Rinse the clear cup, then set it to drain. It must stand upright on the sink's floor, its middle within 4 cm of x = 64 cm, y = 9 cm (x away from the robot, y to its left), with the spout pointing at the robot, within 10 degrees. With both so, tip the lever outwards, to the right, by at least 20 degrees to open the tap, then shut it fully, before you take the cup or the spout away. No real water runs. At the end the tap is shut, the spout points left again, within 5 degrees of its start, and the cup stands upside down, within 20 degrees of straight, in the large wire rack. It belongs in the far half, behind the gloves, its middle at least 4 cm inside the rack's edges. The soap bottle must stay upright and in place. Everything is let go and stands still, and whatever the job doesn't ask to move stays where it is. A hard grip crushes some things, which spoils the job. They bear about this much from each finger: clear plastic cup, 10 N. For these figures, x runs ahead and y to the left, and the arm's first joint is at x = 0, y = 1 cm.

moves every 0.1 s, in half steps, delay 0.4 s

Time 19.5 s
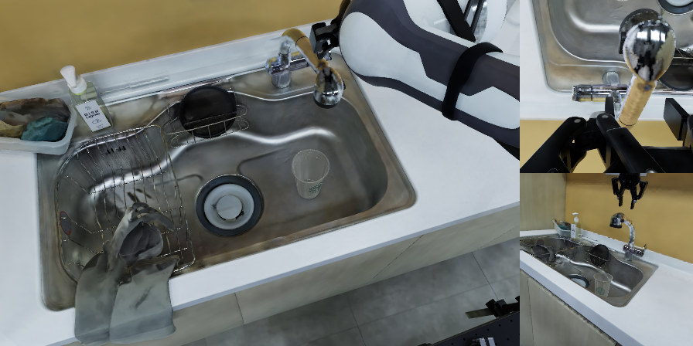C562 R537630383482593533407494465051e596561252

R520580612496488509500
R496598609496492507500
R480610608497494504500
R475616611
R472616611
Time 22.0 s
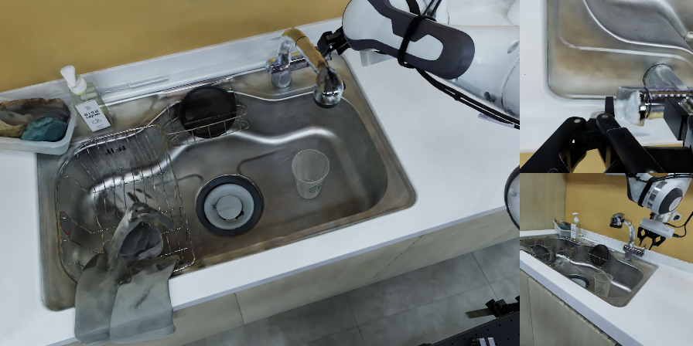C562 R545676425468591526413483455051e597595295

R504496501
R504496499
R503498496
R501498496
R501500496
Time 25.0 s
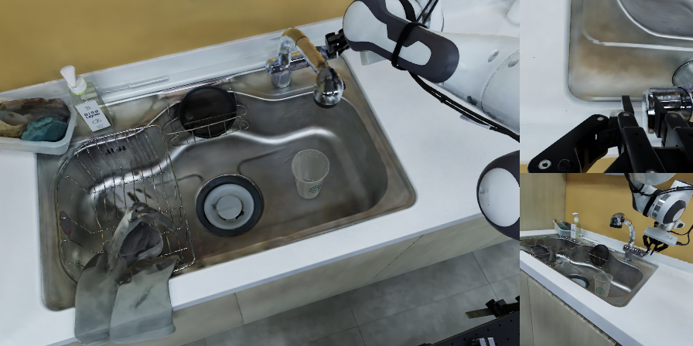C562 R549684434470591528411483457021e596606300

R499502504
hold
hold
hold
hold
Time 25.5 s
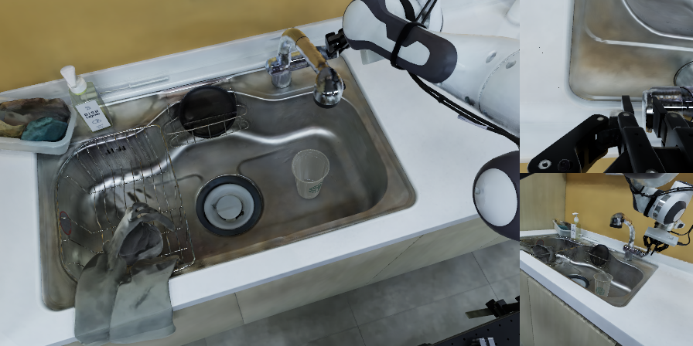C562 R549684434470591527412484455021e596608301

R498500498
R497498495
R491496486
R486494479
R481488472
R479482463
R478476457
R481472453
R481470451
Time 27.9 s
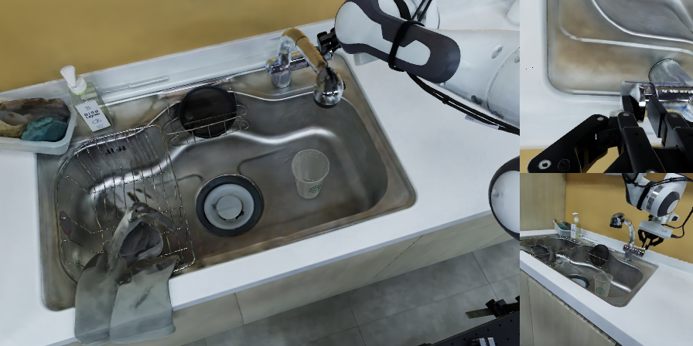C562 R543677428470591529412485455021e595599297

R495516487
R492516488
R492516488
R492516490
R492516490
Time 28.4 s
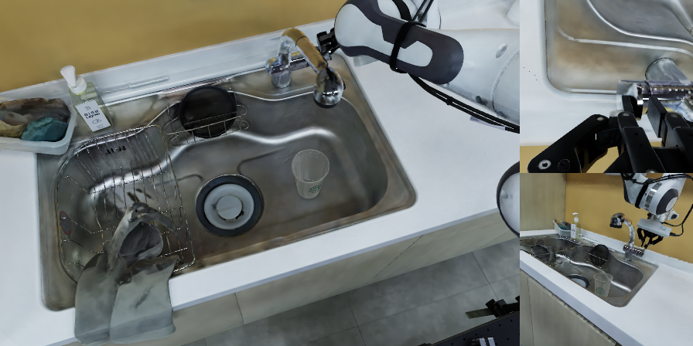C562 R543676427470591530412486456022e595596295

R492514490
R492514490
R491514492
R491512492
R491512492
R491512492
R491512492
R491512492
R491512492
R491512492
R491512492
R493512493
R493510493
R500500490496498501525
R504492489496498501525
R515468487498500500523
R531444488498500500514
R546414483500502500505
R558392477
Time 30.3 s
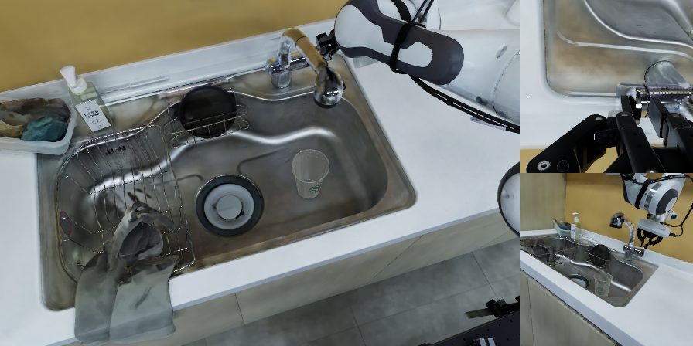C562 R543677426470591529412485455028e595595294

R561376461
R560366447
R556360434
R554356425
R548360422
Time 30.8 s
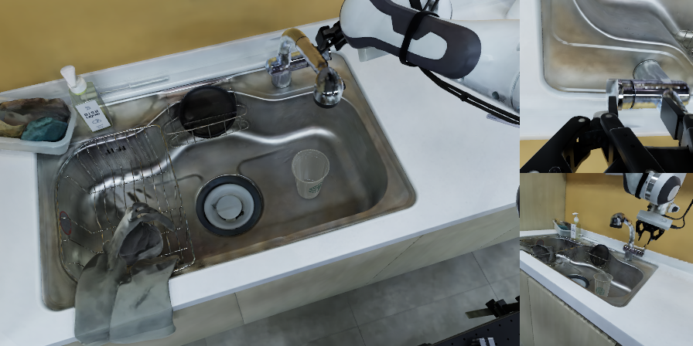C562 R544667421470591527412484455046e597588290

R542366421
R526390424503504495513
R511412425505506495513
R486446428506512493510
R468470428506516491500
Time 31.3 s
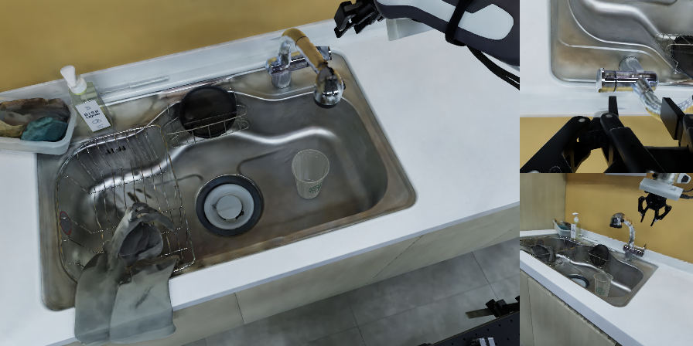C562 R548642408470592527412484456046e599573275

R457486432506518489500
R451492441511520488500
R458490457513518488500
R466486469512516490500
R484480489512512492500
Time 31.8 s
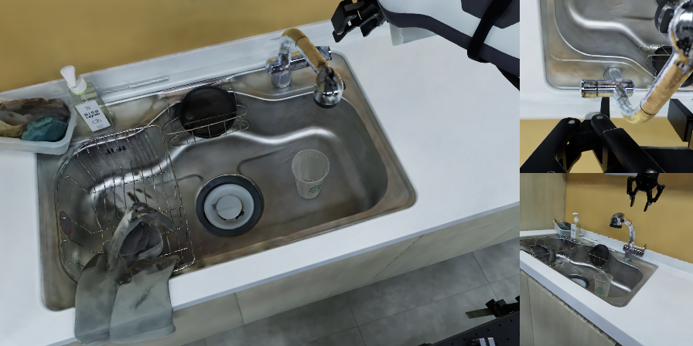C562 R543631390474593527409486460058e598564259

R496476507513510496500
R507474524513506498500
R512474533511504498500
R511472537511502498500
R511472539510502500500
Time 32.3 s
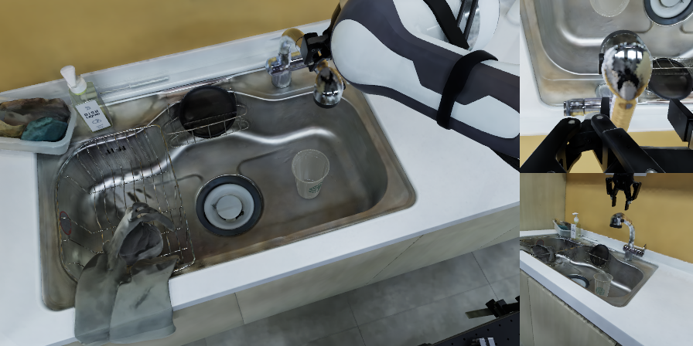C562 R532633376483594529405493469058e595561250

R509470538510502500500
R509470538510502500500
R509474535508502500500
R507480528
R502488519
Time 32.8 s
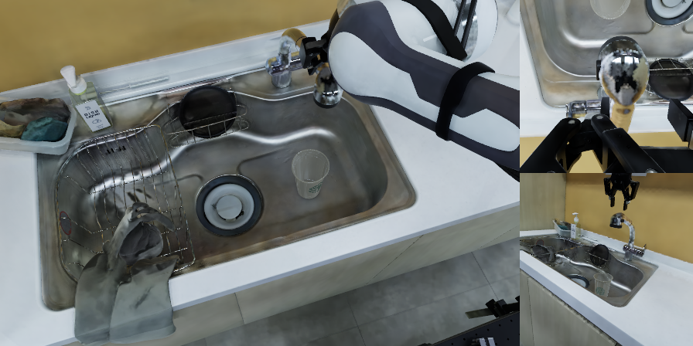C562 R533633375484594530405494470058e595560248

R500496512
R496504507
R497506505
R497506504
R498504502
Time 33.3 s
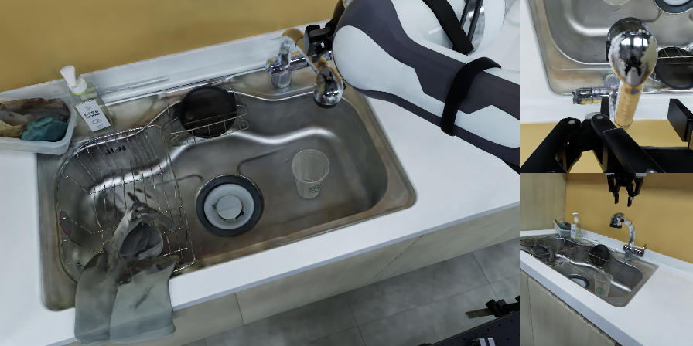C562 R534629379485593535404495471058e595560248

hold
hold
R499498496
R499498496
R499498496
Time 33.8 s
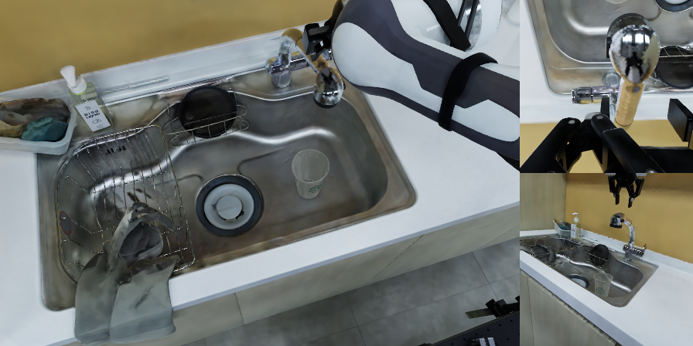C562 R534630380485593534404495471058e595561250

R499498496
R499500496
R501500496
R501500496
R503500496
R503500496
R502504498
R502510500
R499528506
R495546513
R490566520
R484580529
R482580531
R480574531
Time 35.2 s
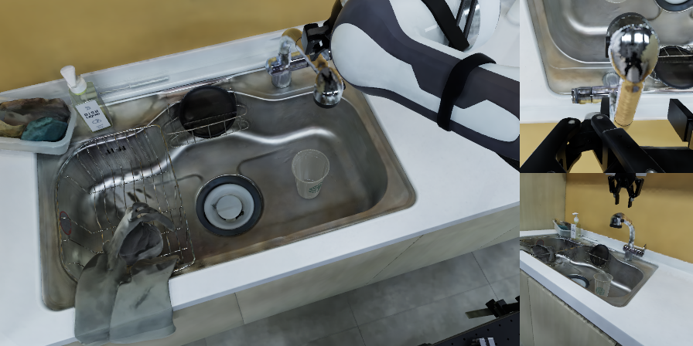C562 R534631380485593534404495471058e595561251

R479556524503502505483
R478540518503504505483
R468524508502516511485
R457514501503526515494
R433508499501544525500
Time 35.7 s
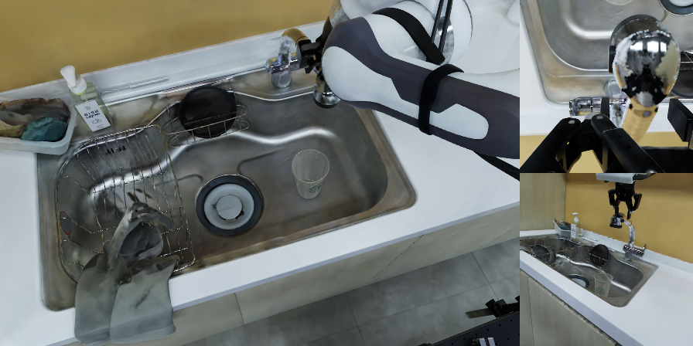C562 R532643384486593533404496471057e594563257

R415506497502556531500
R396506501500566539500
R385508505500572543500
R382508519497576546500
R380506529494576550500
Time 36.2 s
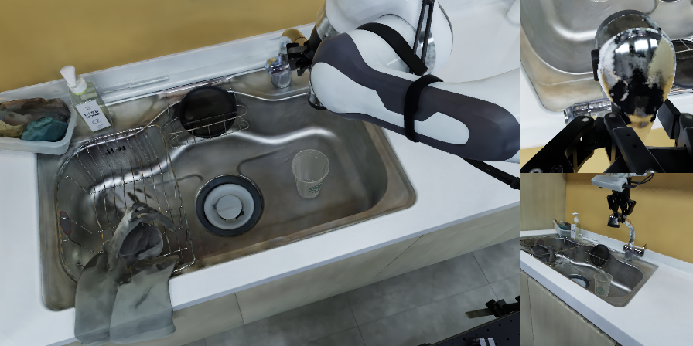C562 R526646385484592535402488487041e593565260

R378504547494574552500
R378504559494572552500
R381502574492570551500
R385502585494568552500
R392500599494562552500
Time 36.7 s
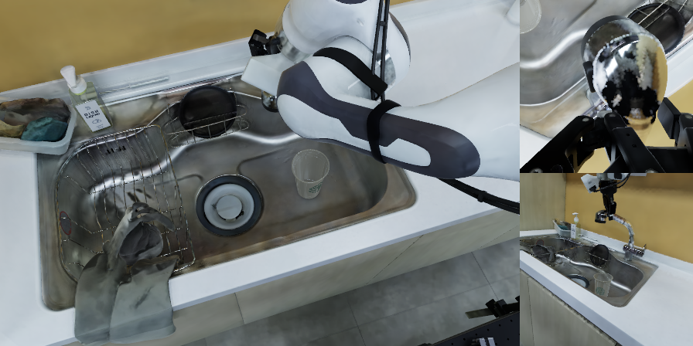C562 R508646385479588542413464533041e588567262

R398498610494560550500
R412498615494554548500
R421496619497548546500
R435494607498540540500
R448494598497532534500
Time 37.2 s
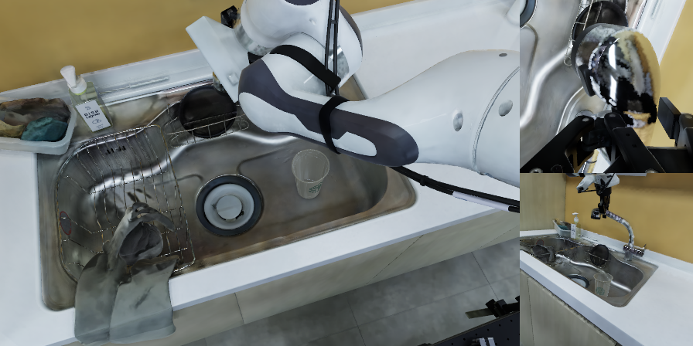C562 R490645394473584547451446568041e579575271

R461492584498526528500
R469492571500520522500
R479494555499514516500
R484494540500510512500
R490496529500506508500
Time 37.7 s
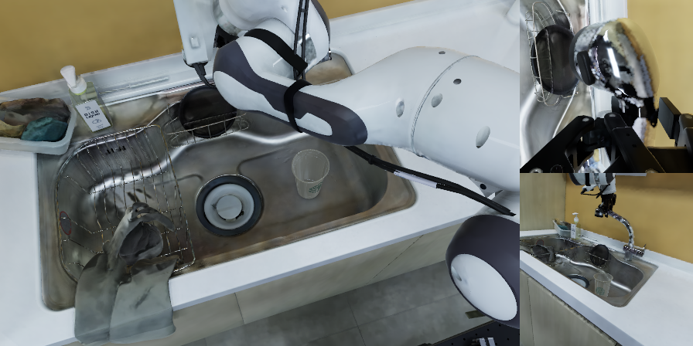C562 R479645409467579552485441579041e572588281

R494496521501504504500
R495496515
R496498511
R496498511
R498498510
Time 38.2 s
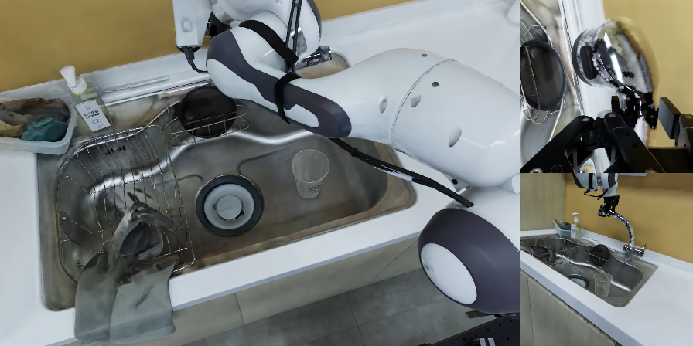C562 R476644416465576554495441580041e569595285

R499498506
R499498504
hold
hold
hold
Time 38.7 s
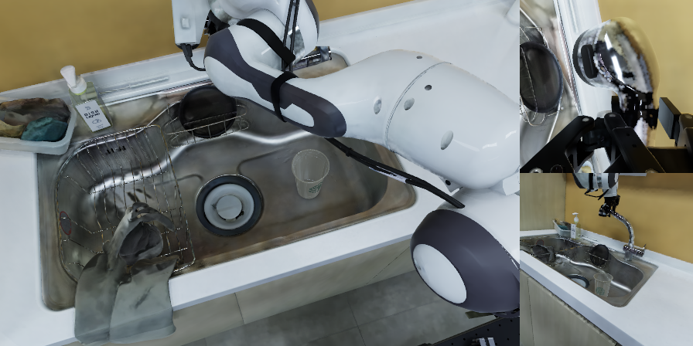C562 R475644417465576555497441580041e568597286

hold
hold
R503496496
R503492495500500500540
R506488491500500500540
R513474478500500500540
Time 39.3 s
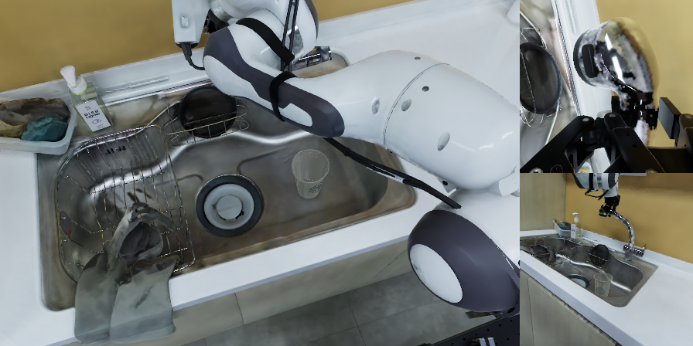C562 R475644418465576555497440580041e567597286

R517470465498500500536
R528460444496500499528
R537458426493500496519
R553470400488500489510
R565484380483500482500
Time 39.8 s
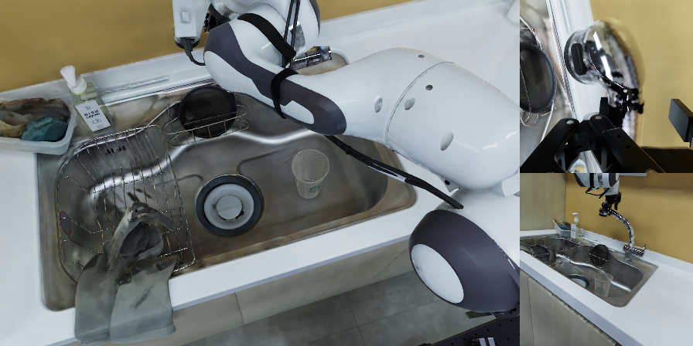C562 R476640419465575556497439579065e568596285

R578520357475502471500
R587548340471504462500
R588586336471504453500
R587612340469506449500
R581642361472506447500
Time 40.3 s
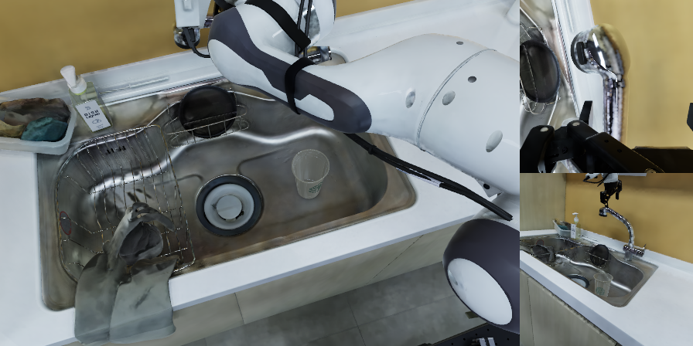C562 R480630410467577555495441580088e571585279

R575662382472508445500
R566680405474506446500
R559688422476506446500
R550694437478506449500
R544696446480506449500
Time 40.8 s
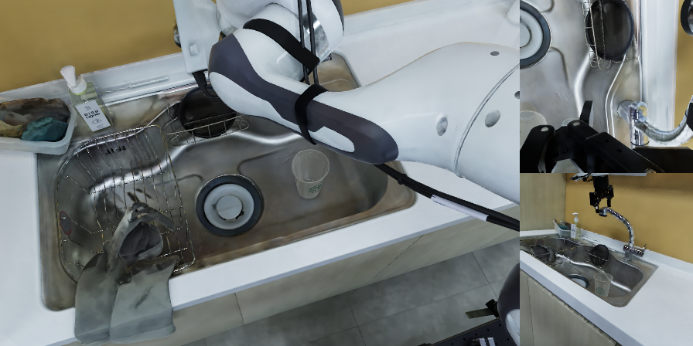C562 R493644387491592538483461590088e574576269

R542692453482506447500
R539684459482506447500
R537674471488508451500
R535666478491510451500
R536652491499514455500
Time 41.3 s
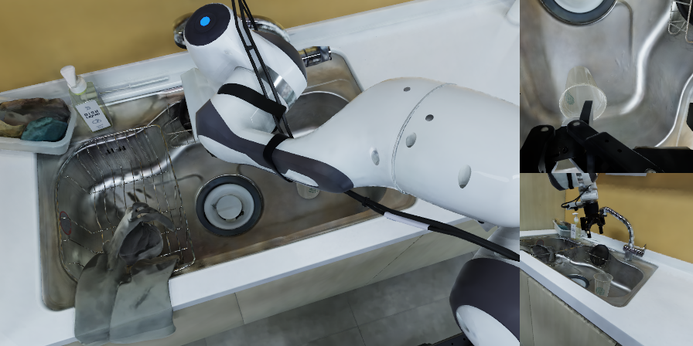C562 R504678372522595521477485596088e566583272

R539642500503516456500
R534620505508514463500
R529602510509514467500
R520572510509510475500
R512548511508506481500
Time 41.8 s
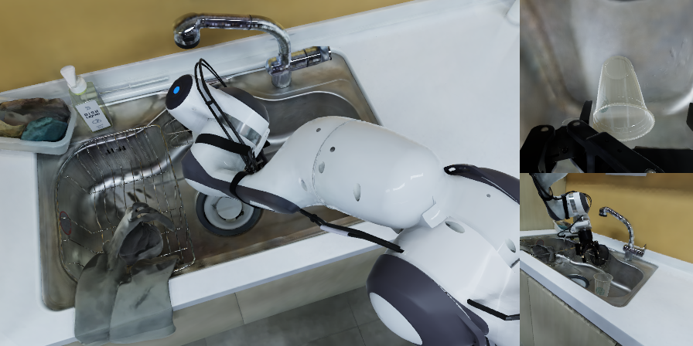C562 R512709365550586508481501598088e554602279

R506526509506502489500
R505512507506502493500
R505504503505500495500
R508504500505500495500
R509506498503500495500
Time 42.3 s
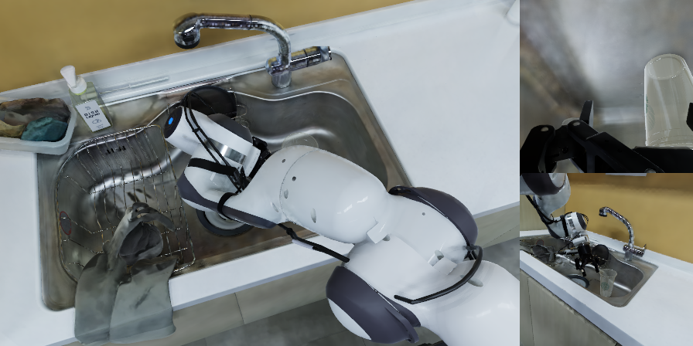C562 R516725366563577505489502599088e548621282

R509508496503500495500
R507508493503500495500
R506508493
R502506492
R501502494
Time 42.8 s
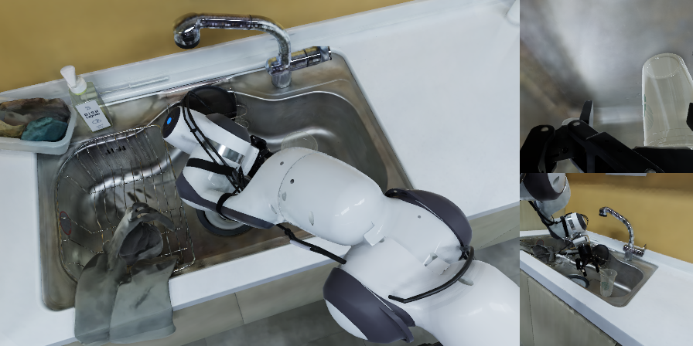C562 R516724367564577506489501599088e547624282

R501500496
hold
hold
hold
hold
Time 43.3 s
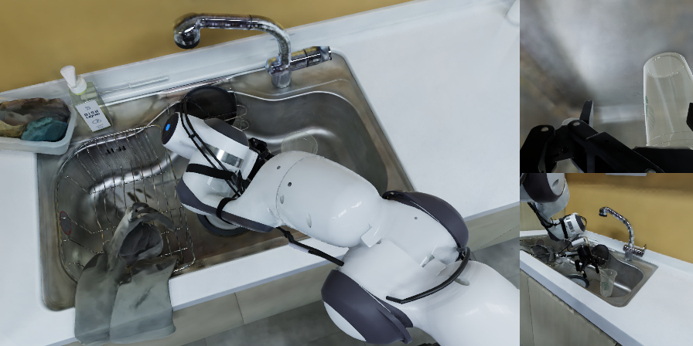C562 R517726366566575508489499599088e547624282

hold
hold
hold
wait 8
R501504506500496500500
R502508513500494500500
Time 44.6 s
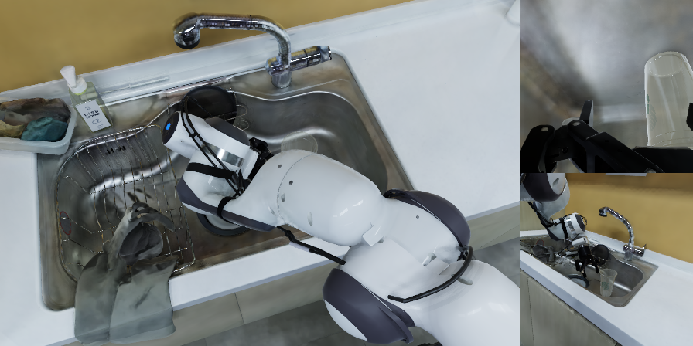C562 R517725366566575507489500599088e547624282

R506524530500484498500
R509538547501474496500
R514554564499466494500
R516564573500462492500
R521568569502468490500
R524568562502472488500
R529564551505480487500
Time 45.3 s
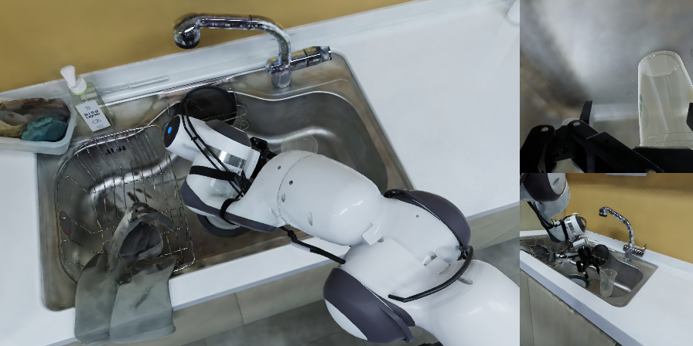C562 R518727369566574512483499599088e547624282

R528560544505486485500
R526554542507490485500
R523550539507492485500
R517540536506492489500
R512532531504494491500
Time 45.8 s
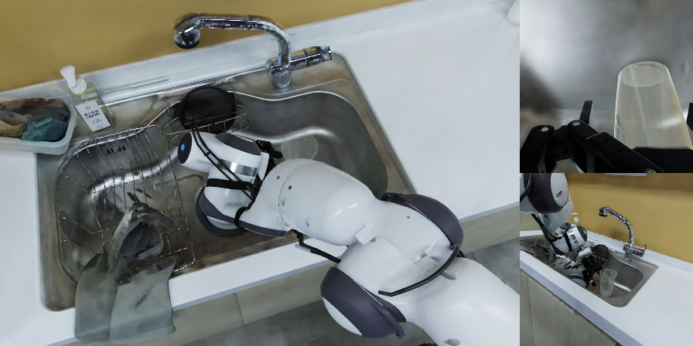C562 R525737377569569522469501595088e548631284

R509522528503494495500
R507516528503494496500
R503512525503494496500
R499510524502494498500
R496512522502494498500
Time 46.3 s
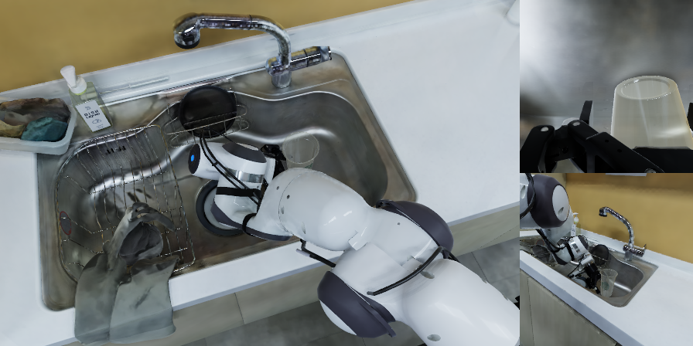C562 R531745380573564524468501595088e548639285

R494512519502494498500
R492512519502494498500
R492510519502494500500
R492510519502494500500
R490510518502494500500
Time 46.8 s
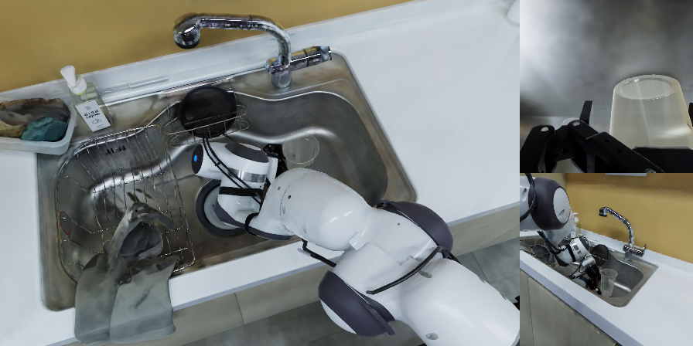C562 R533745381574563524468501595088e548640285

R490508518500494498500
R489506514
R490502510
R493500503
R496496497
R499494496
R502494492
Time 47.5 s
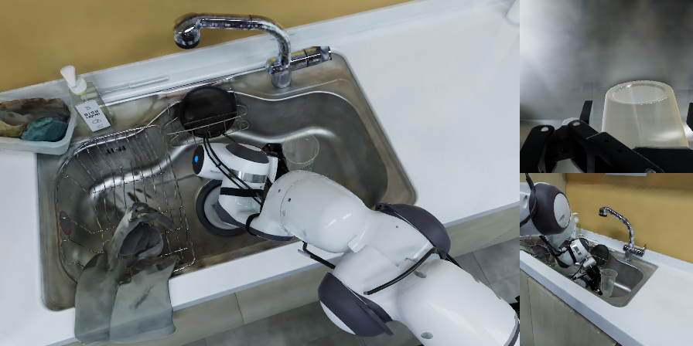C562 R533747383573563526466500594088e549643285

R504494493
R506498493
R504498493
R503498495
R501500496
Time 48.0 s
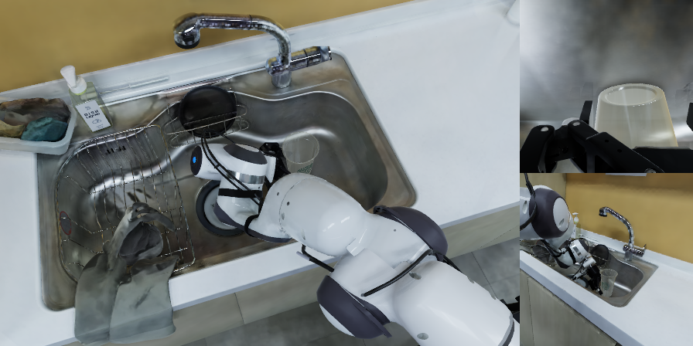C562 R532747384573562528464500593088e549645285

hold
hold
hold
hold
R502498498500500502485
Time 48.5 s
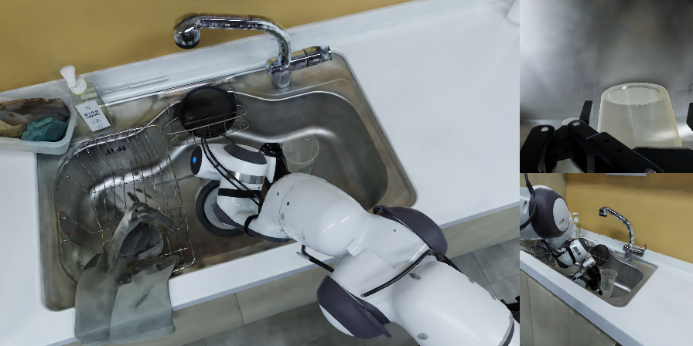C562 R532747384573562527465500594088e549645285

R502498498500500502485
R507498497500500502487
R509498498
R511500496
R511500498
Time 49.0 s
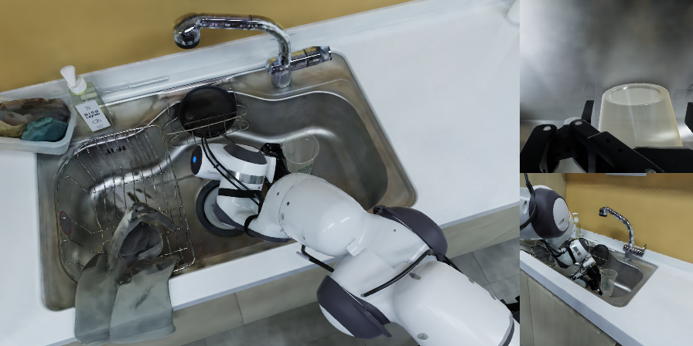C562 R532747384573562527465501594081e549645285

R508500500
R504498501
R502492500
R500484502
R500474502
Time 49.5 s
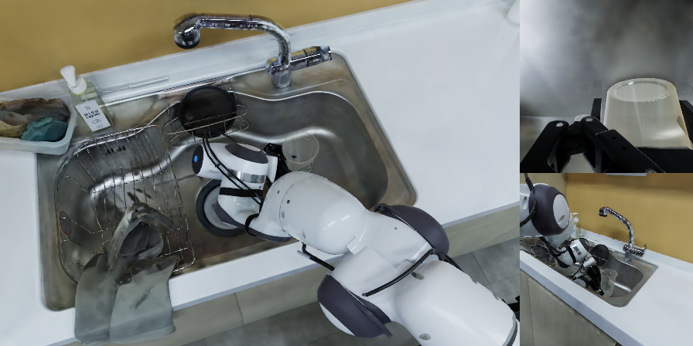C562 R534746383574562526466502594072e548643285

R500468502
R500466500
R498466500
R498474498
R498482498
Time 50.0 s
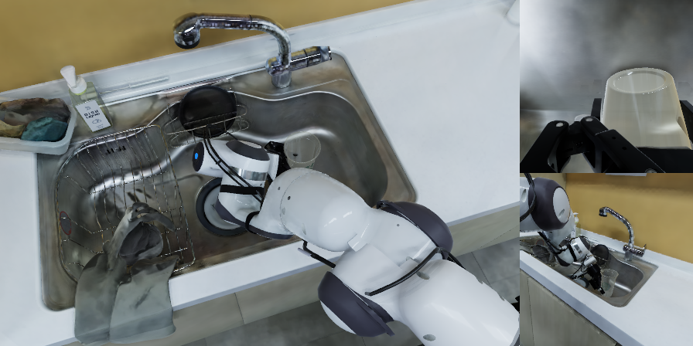C562 R534743383574562525466502594072e548640285

R498492498
hold
hold
R498504502
hold
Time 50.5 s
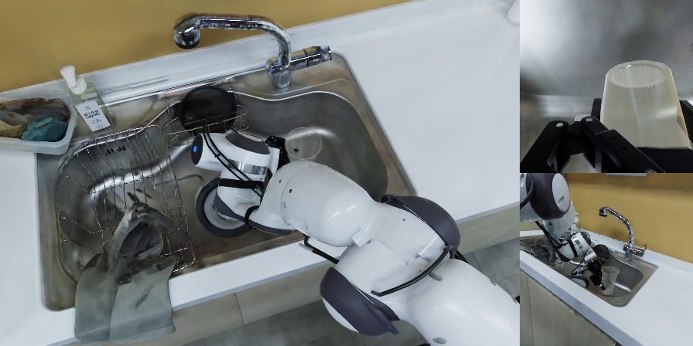C562 R534737383574563525467501594072e548634285

hold
R499496504
R501496504
R501498504
hold
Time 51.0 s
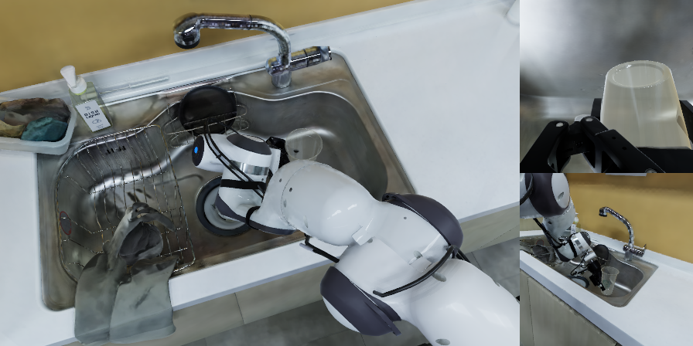C562 R534738383573564525466502594072e548633285

hold
hold
hold
R499500496499500506500
R500500492496502511500
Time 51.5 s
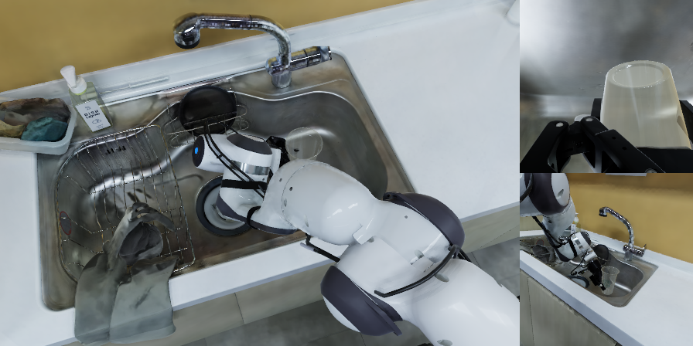C562 R534737383573563526465501594072e548631285

R502496480491504527500
R504494468483506542500
R508492453476508556500
R510490441473510564500
R510488433470510567500
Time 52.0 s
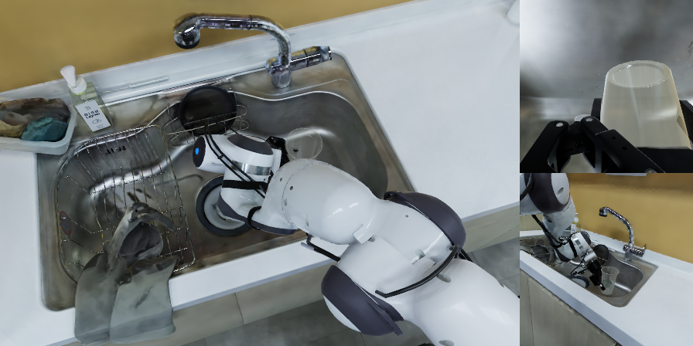C562 R534738383571565527465499593072e549629285

R508488428470508569500
R508494432472506566500
R509498436475504562500
R516504452480504547500
R520510469485502534500
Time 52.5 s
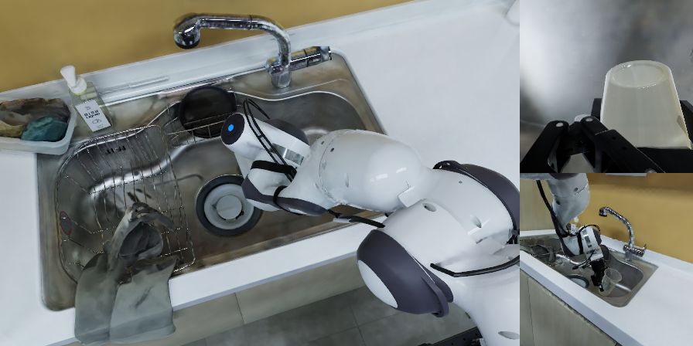C562 R534739379546587518468497595072e559612288

R519514486490500520500
R517518497494500511500
R512522502495500505500
R507524507498500502500
R507526514501500496500
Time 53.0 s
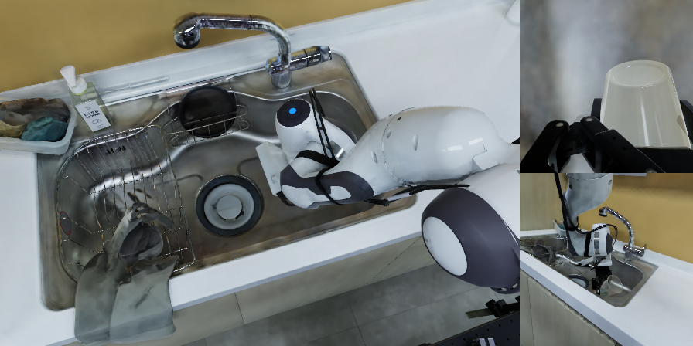C562 R537740371518598506471499596072e574599291

R511530518502500492500
R514526523507500477500
R513522525511502466500
R513514527515502454500
R511512529517502446500
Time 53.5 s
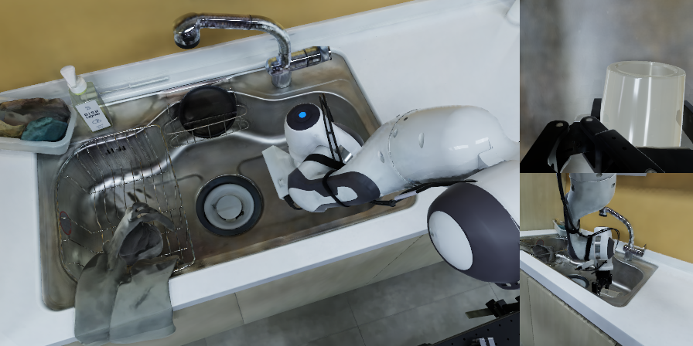C562 R540743369517598505471500596072e575600292

R512508531518502442500
R511508535518502442500
R509506536515502454500
R507504538513502466500
R507494536508502481500
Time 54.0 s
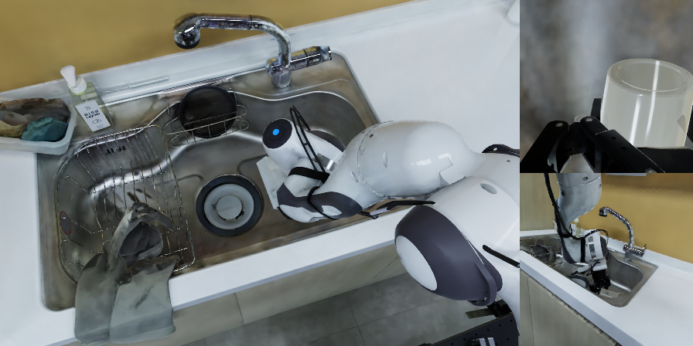C562 R543745368538592511470501596073e566603289

R507484534504502491500
R508472532
R509464526500502498500
R510462522500502502500
R515464517497502505500
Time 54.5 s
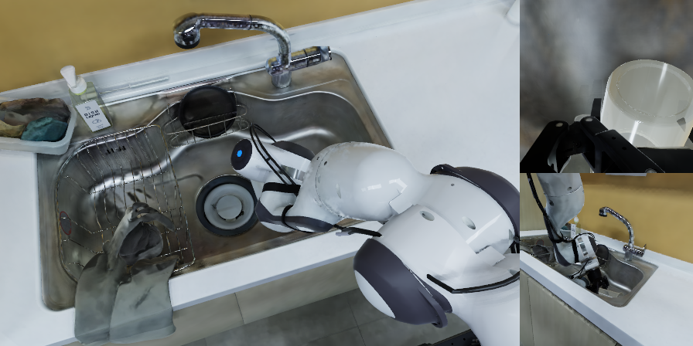C562 R544745369557580517470501595073e556610285

R522470515494502507500
R528478512492500511500
R524488511492500511500
R521496508492500511500
R515500505492500509500
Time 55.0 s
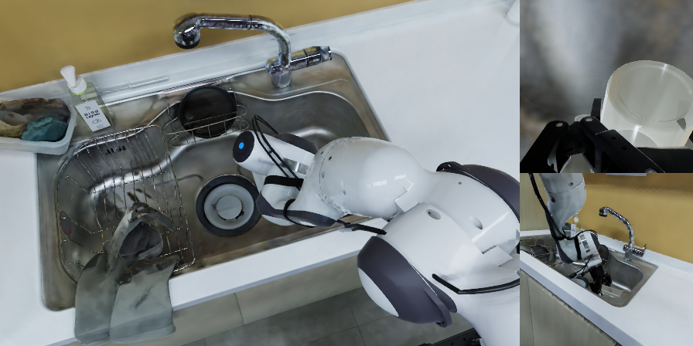C562 R546740373557580518472498596073e557608285

R510504502493498507500
R510506502493498505500
R513506505495500505500
R513506507495500505500
R515504507495500503500
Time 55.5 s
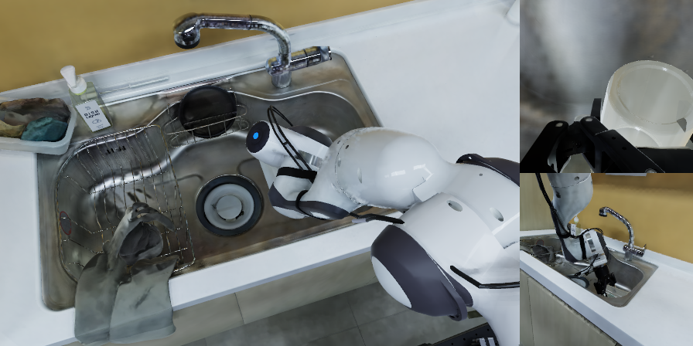C562 R550739374554582517472498596073e560605286

R515502507493500503500
R515502507494500501500
R515502507
R515502507
R513502505
